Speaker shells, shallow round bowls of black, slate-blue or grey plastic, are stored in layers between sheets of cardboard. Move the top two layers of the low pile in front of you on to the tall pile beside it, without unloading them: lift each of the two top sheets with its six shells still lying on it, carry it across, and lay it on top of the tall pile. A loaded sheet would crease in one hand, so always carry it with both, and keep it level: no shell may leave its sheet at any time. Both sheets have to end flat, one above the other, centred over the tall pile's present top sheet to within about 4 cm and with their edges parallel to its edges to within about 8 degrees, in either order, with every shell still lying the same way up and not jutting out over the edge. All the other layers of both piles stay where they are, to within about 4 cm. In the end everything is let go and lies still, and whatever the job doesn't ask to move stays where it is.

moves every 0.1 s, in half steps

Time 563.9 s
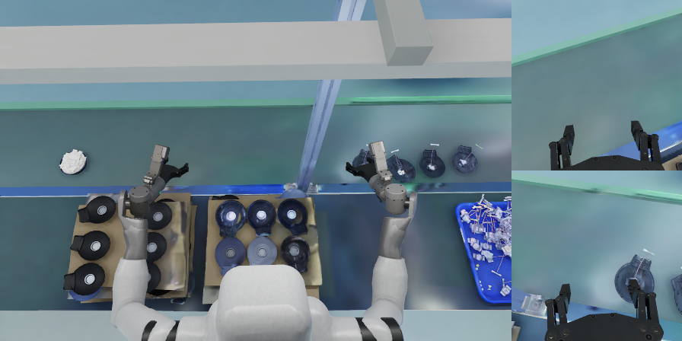C565 R587780388483559579597497524072e587765261 L420778390524557579595502470073e402760261

R498502496500500502500 L506498484502498494500
R496502494498500506500 L512496468506498490500
R492506484496498514495 L526494436510496478491
R490508478496498520495 L536490408514494468492
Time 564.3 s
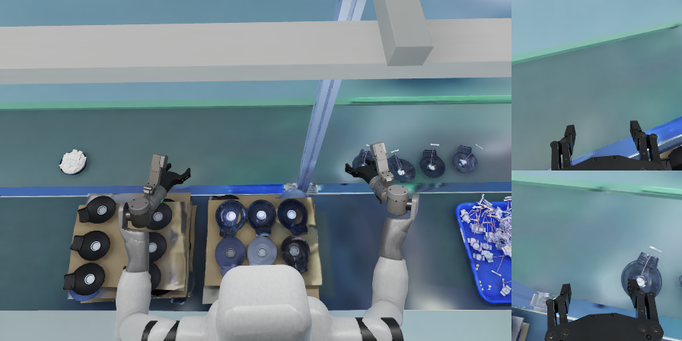C565 R585780386478559577597504525070e587765260 L425776381529548583595492471068e406764250

R488516466492500528491 L540492388516492464487
R482518458490498536494 L540492378516492462491
R480520452488498538490 L542494374514492460487
R482524450488498540493 L540498374514492460491
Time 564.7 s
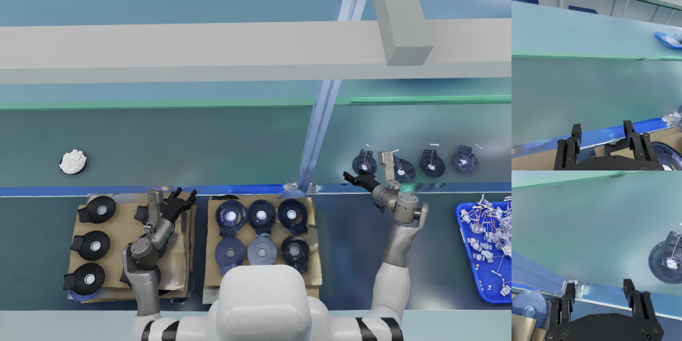C565 R580783377461557572592531526059e586766256 L435773358536528589591469473053e421768222

R480524450488498540490 L538506374502494456487
R484524450488500540493 L536514372490496454491
R480522452488498542490 L534514374488496456487
R480524450488498542493 L532516372486498456491e540408386
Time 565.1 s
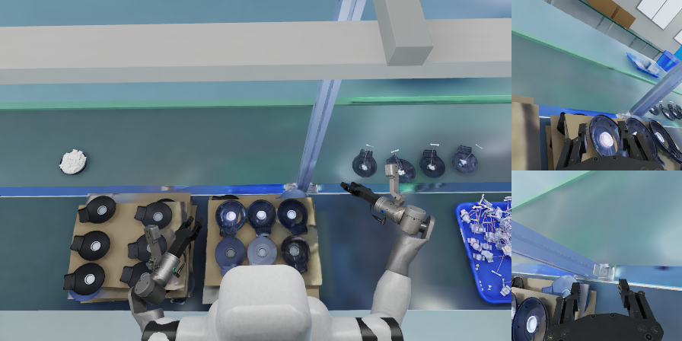C565 R575787367443547567577559524047e584768250 L443774332542517589575439476037e438757197

R482524450488498540490 L532520372486498454487e520392396
R482526450486498540493 L534526372486500456492
R482526450486498540490 L532530378482490458493
R480524450488498540493e512496466 L524534384480482460500e538378438
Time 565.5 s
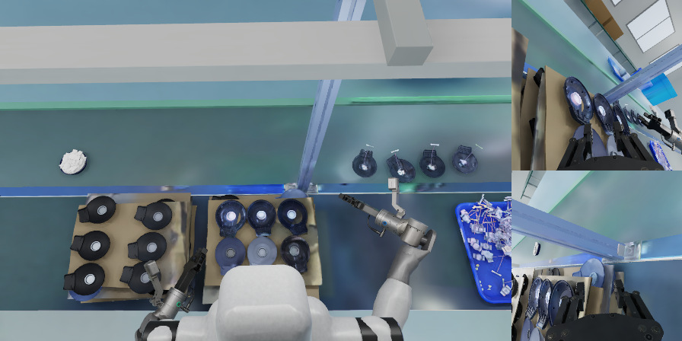C565 R571790357429533562555581520036e584768245 L450778308542511590553416486026e445735180

R480524450488498540489e518492464 L524534388478476460500e528376450
R482532448484496538492 L524544386474474462500
R476530458486496540490 L522542392476472460500
R474528468486498540493 L520542394476470462500e516410488
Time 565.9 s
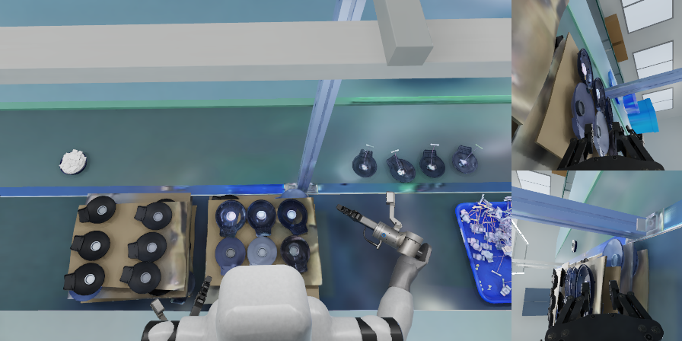C565 R566794348420516558528595513023e586767242 L454785286528515595527404507025e454714174

R464532484484490532500e526488514 L514550422476464470500e510434494
R454538496482482526500e544480538 L518562446474462474500
R456538508482480518500 L512560474478460480500
R458532516484482516500 L508558486478462486500
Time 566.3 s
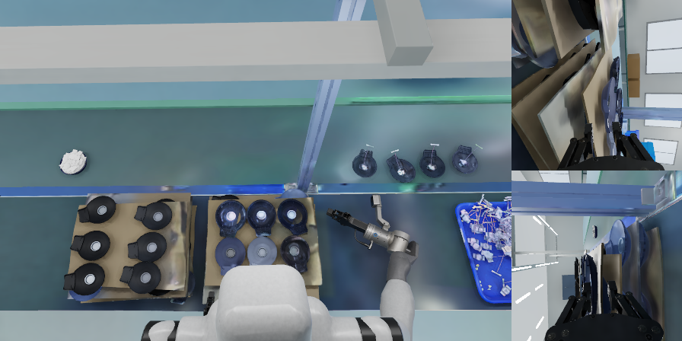C565 R557801347412506548508600503021e591765248 L456797276504528596506404528025e457707173

R470520516490488512500 L508538494484474490500e484504498
R482514512494492508500 L508522498492484492500e478508498
R492508506e518486520 L508510500498494496500
R498502504e516490506 L506504502
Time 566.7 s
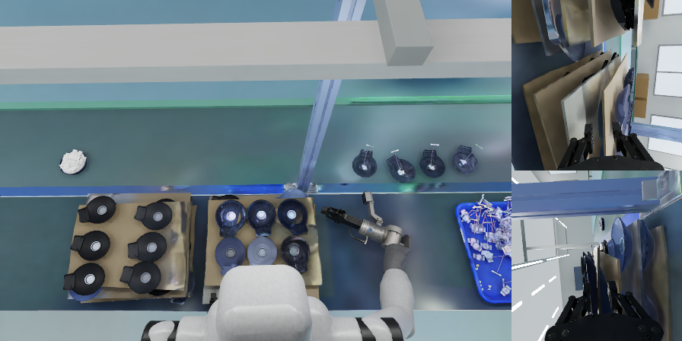C565 R554803349410502543503600500021e593763256 L457801276495534594499406534025e455708173

R500506496 L500500502
hold
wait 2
R484498504500496502500 L498504516
R466494508502494506500 L496506532
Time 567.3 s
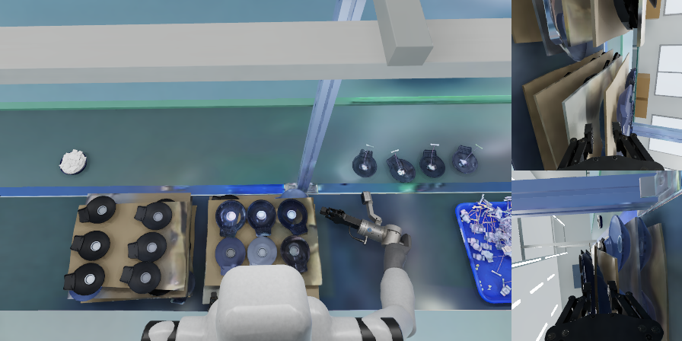C565 R552803349409502541502600499021e593762257 L457802277495534594498406534025e454710173

R462490514504496506500 L494504542500498500500e464536500
R468494514e502496512 L494504542e452540500
R472496512e508494510 L504500540
R472502508 L500498534
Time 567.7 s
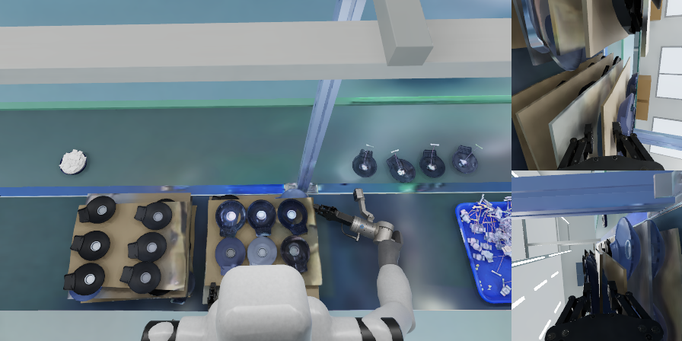C565 R546803352409501541501600500021e592762259 L456803285495535594498406535025e448716173

R472498510 L498498530e460530506
R472494512 L498500528e448532506
R482496510500498502489e506494512 L506496518504502500490
R488498506500498502489e514488514 L504492508506500500490
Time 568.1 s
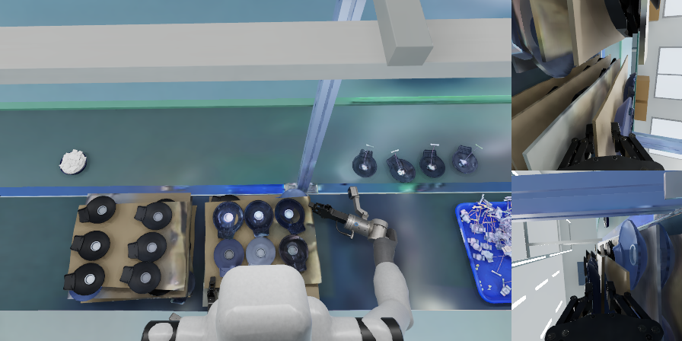C565 R541802354408500540500600500014e592762260 L455803289494533594499406533020e442721174

R496506500500498498483 L502490502512500500488e458520508
R498502500500500500488 L500484502520500500492e448528512
R500496504 L506484502524502502493
R500494504 L506482504528502502495
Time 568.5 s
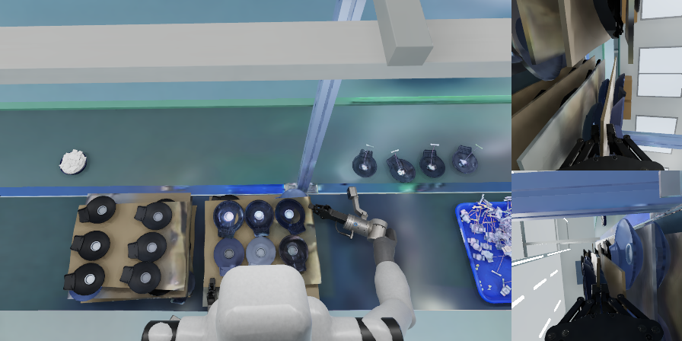C565 R541803353408501540501600500002e593762261 L455800289494522597499402522010e436725176

R500488502e520488500 L504482502526500500491e482534514
R500482502e524486496 L502484502524500500493e478534516
R502478498 L504486502518502502500
R500466502 L502488502514500502500
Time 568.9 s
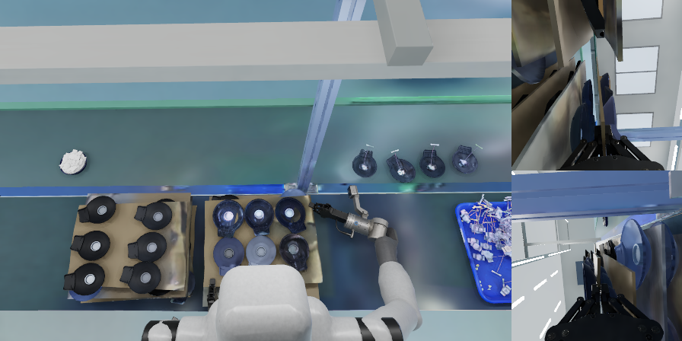C565 R541800354408501540501600500002e596760260 L455797290494504600500400504003e434731178

R500464500 L500488502510500500500
R500468500 L500490502506500500500e484508506
R500480500e518488496 L500492502e484506506
R502492500e516488502 L502496502
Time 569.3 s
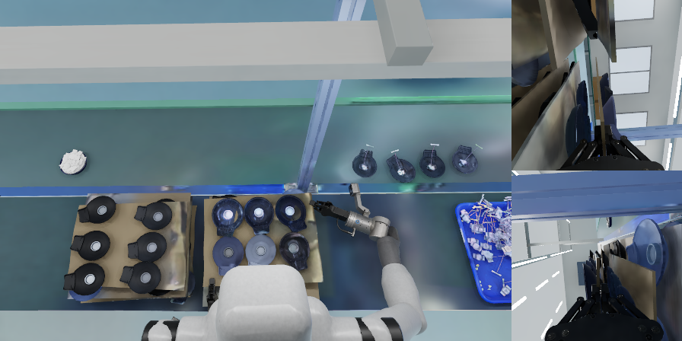C565 R541795354408500540500600500002e598759257 L455795290494500600501400500003e432732179

hold
R498496500
hold
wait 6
R498482492 L500484492
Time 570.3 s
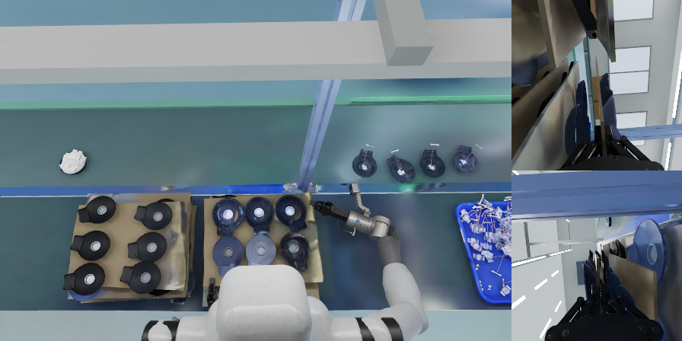C565 R541794354408500540500600500002e599758256 L455795290494500600501400500003e432731179

R498464484502500500498 L498468484502500500498
R488436470506500500498 L488442470504500500498
R478420460e538476440 L478426460504500500498
R440430458504498500498e528480448 L440438460
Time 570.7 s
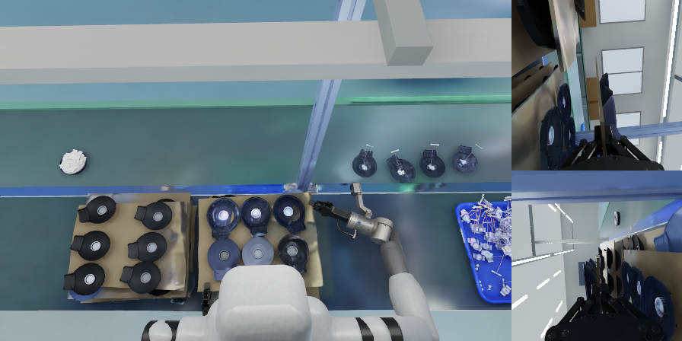C565 R537781349409499541500600503002e602757248 L451783284493497600500400497003e428721177

R406454460 L406456464500502500498e434422504
R386472472 L386474476e434438512
R384484482 L382486486
R380492488e460528502 L380494492
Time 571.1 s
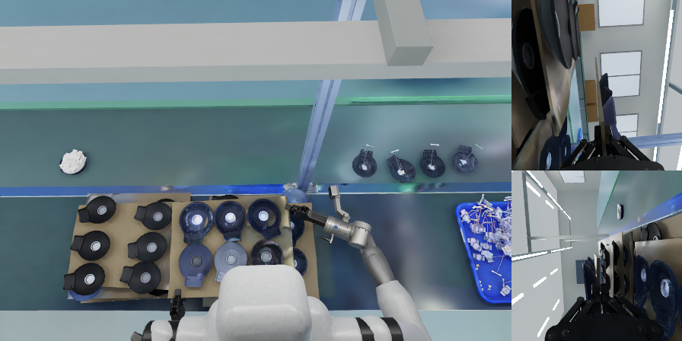C565 R514776344408500540501600503002e598760243 L428778280494496600499400496003e417709178

R378496492e452532508 L380498494
R378498496 L378498496e528494488
R374498496 L374498496
R376500498 L374500500
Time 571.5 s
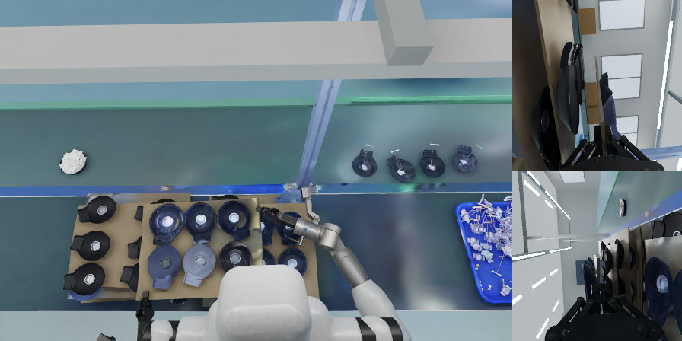C565 R489776343408499540501600503002e586767246 L403778279494497600499400497003e416708178

R378500500500500502498 L376500502498500502499e496522504
R378504502 L376498504e506534500
R374502500498500500498 L374496502
R376502500e412516522 L374498502
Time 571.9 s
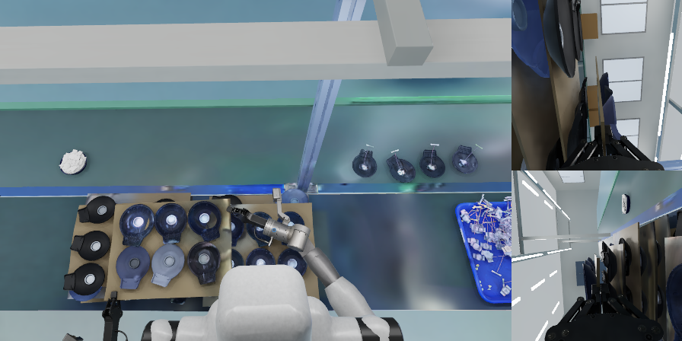C565 R464777343408500540501600503002e570772250 L379779279494498600499400498003e413713180

R376502500498500502498 L374498504498500504498e478546520
R378504502 L374498504e484558520
R376504500 L374496502
R394504500498500500498e446492546 L390498504
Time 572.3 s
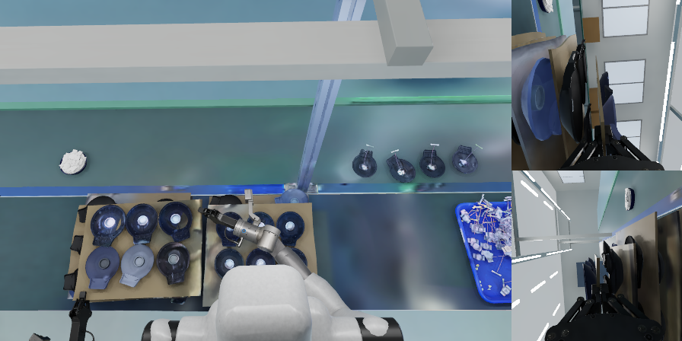C565 R440778343409499541500600501002e554773255 L354779279495499600500400499003e406722186

R410504500e462488548 L408498504498500502499e470540536
R438514498 L436508502e486544528
R456516498 L452512502
R474520500 L470516502
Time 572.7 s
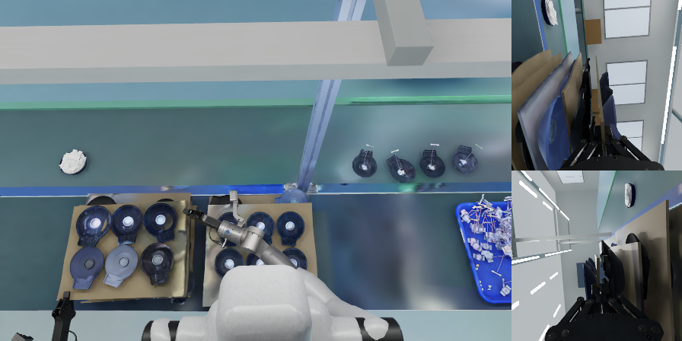C565 R428781343409500541500600501002e548771262 L343781279495500600501400500003e402729192

R484518500e506492532 L482518502
R492518502e516492534 L492516502
R498518500 L496514502e508522506
R498510500 L498508500e508518502
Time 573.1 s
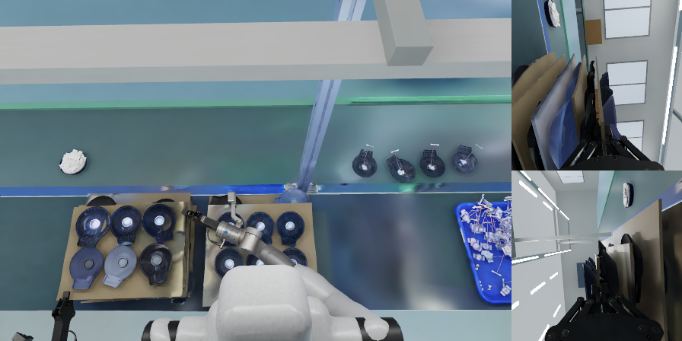C565 R427783343409500541500600501002e549770266 L341784279495500600501400500003e401732194

R498506500
R498504500
R500504500
R500504500
R500504498
R500504498
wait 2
R500500500500498500514 L500498500500498500514
R500498500500498500506 L500498500500498500506
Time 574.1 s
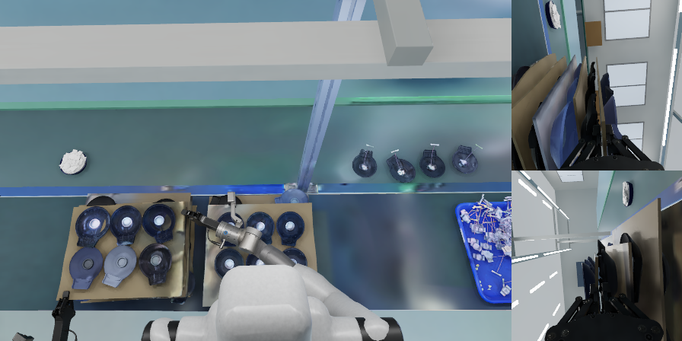C565 R427784342408500540500600501007e549770266 L341784280494500600501400500008e401733194

R500496500500500500514 L500496500500500500513
R502496504500502500511e508498510 L498496498500500500510
R502496504500502502509e508498510 L500496500500500500508
R502496504
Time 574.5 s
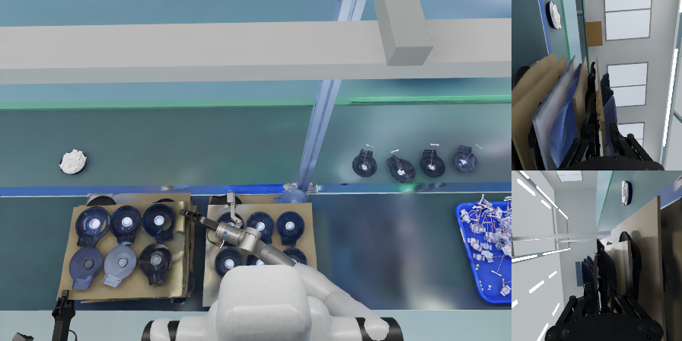C565 R427784342408500540501600501019e550770267 L341784279494500600501400500019e402733194

R502494504
R502496504
hold
R520498492 L500500482
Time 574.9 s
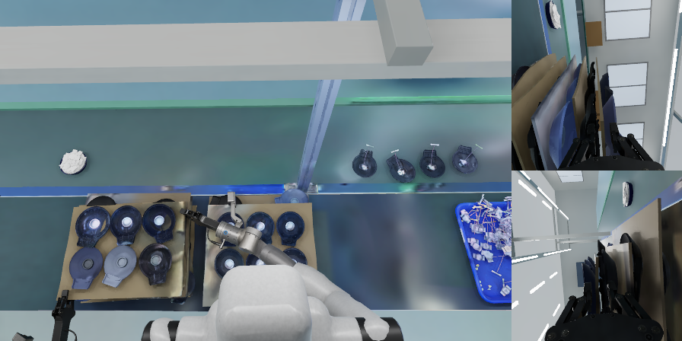C565 R427783342409500540500600501020e551770266 L341784279494500600501400500019e402732193

R540498484 L502500464500496500500
R566504482 L514506448498494498500
R582502484 L528504442498494500500e546494464
R608504492498502498500 L558508444492494500500e574488448
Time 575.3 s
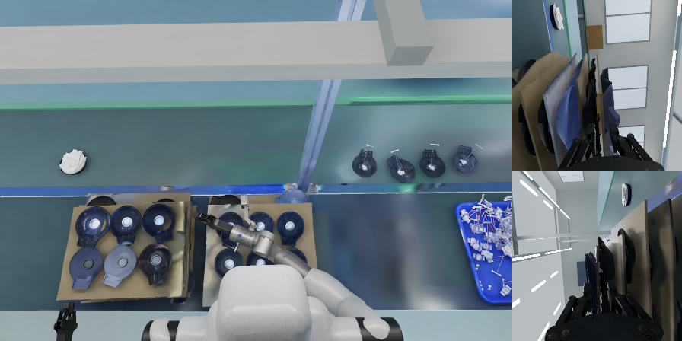C565 R442783339409500540500600501020e564771262 L346785269491501600500400501019e409731188

R628502496e604492468 L582506446490492498500
R636502499 L602510458492496498500
R636502497 L610516468494500500500
R634502497500502498500 L616524484496504500500e590502476
